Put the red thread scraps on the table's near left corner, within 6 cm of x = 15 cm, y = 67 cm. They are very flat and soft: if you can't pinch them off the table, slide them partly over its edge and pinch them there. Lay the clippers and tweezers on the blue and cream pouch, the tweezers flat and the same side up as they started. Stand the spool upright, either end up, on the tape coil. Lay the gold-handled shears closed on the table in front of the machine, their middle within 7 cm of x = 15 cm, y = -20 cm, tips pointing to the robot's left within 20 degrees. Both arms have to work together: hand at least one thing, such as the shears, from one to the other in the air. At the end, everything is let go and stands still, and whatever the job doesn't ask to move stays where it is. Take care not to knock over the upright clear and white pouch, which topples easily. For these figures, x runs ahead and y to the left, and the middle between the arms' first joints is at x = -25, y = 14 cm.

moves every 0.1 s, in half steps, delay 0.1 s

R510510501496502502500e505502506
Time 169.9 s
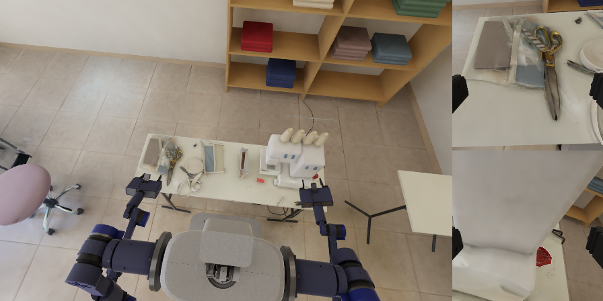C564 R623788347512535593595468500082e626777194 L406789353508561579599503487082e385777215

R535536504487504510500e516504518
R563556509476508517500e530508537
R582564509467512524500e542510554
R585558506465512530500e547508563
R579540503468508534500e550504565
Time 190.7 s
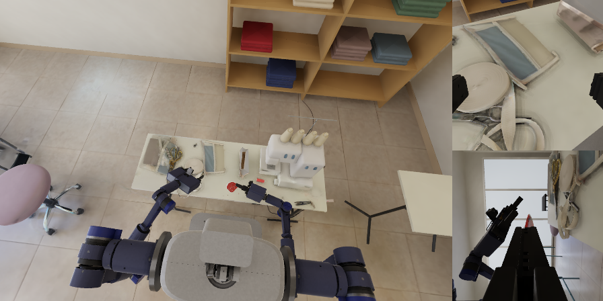C564 R519796342409500541500600500000e582786226 L480790356558563552573489432082e393785255

L691494442500568516500e539480663
L644504441503560522500e537468645
L599512448503548524500e532464621
L558514463502534520500e524468588
L528508481503520512500e514478551
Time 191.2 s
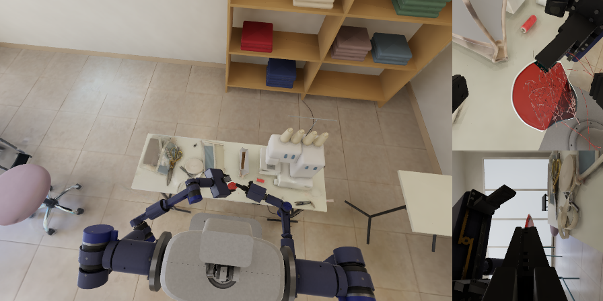C564 R519796342409500541500600500000e582786226 L516792341563575519531498405082e401781288

L509502495503508506500e506490519
hold
hold
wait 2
L498514500e495502493
L494542501e484508482
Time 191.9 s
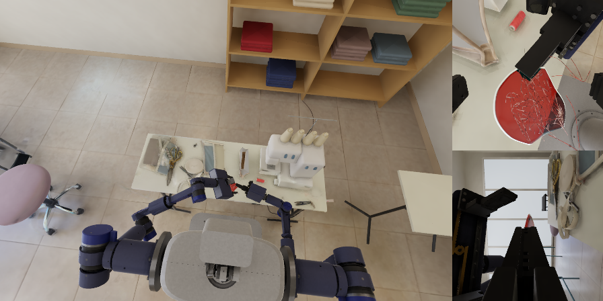C564 R519796342409500541500600500000e582786226 L518793341562576518527500404082e403779293

L494548499e482508480
L496526498e491504489
L500506498
hold
hold
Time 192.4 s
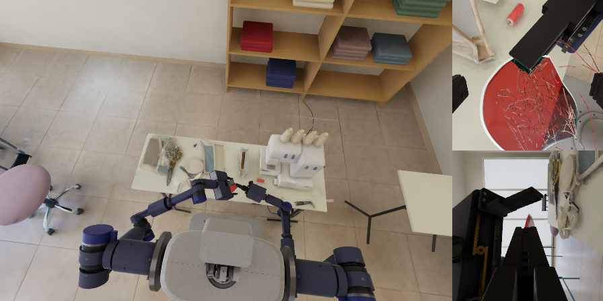C564 R519796342409500541500600500000e582786226 L517798340563576517527500404082e401780291

hold
L500500500500500500460
L500500500500500500460
L500500500500500500470
L500500500500500500487
L500500500500500500491
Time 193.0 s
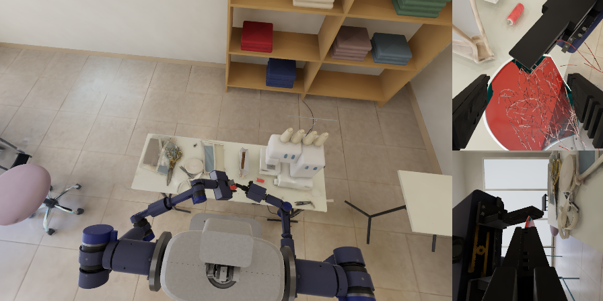C564 R519796342409500541500600500000e582786226 L517798340563576517527500404049e401780291

L500500500500500500491
L500500500500500500491
R498500500500500500532
R500500500500500500532
R500500500500500500522
R500500500500500500505
hold
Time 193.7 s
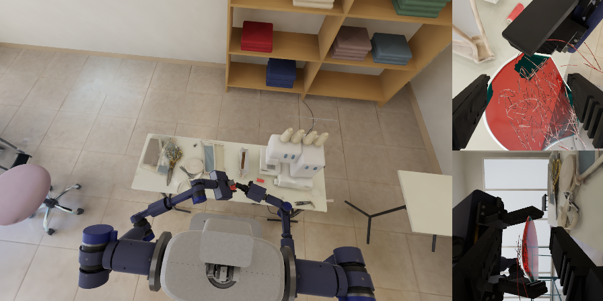C564 R519796342409500541500600500032e582786226 L517798340563576517527500404049e401780290

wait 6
L497498506500498498490e498502496
L486492520500494496490e496506486
L470488536499488492490e493510475
L454486554499482488490e489514461
L433488566498476486490e490518451
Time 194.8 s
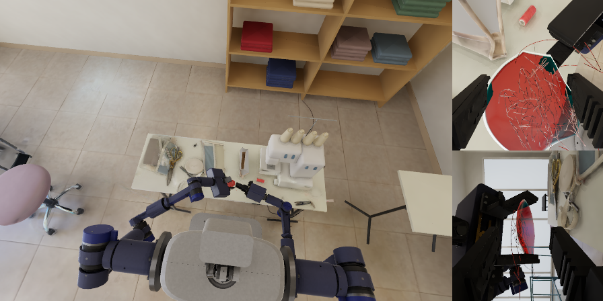C564 R519796342409500541500600500032e582786226 L511797348565573522535497406049e399782285

L408494577496472486490e487518441
L382504580497468488490e488518433
L356516579499462490490e485518425
L329532570497458494490e484514417
L305546555496458496490e488512413
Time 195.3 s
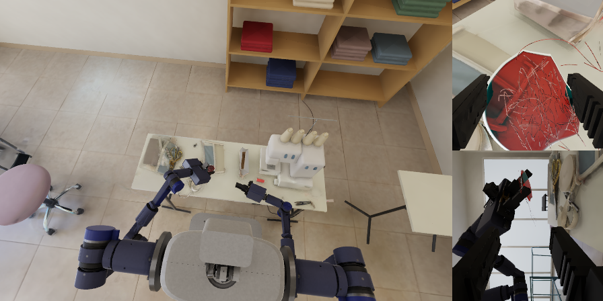C564 R519796342409500541500600500032e582786226 L475799370561567543563492423049e395786267

L292556534496458500490e490508411
L282562511494456505490e490504413
L279564489495458509490e490500415
L287564470495462511490e493496420
L304558454493466511490e496494428
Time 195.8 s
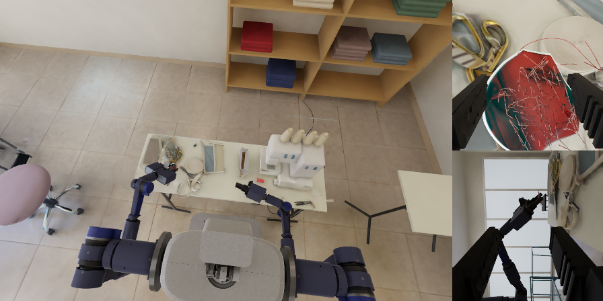C564 R519796342409500541500600500032e582786226 L417815372537571560588494454049e393787246

L329550445493472511490e497492440
L361538447493476511490e498492450
L400526457495482509490e500494464
L442514472498490504490e499496478
L479506488e499498492
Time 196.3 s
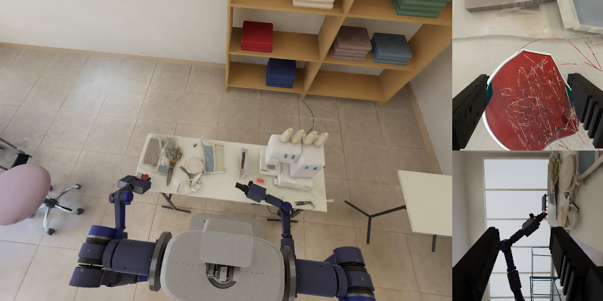C564 R519796342409500541500600500032e582786226 L382824361518576562596500473049e392785233

L496502498
hold
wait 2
L500508500
L502516500
L502516500
